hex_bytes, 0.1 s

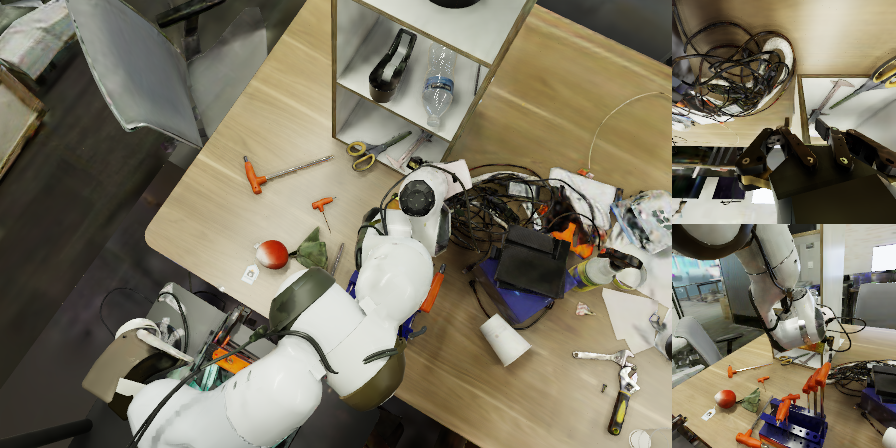R 263 1201 456, 31 82 48, -85 1 53, 46. Camera 1345, 1 97 26, 100 -1 0

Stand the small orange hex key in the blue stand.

800800800800800800704
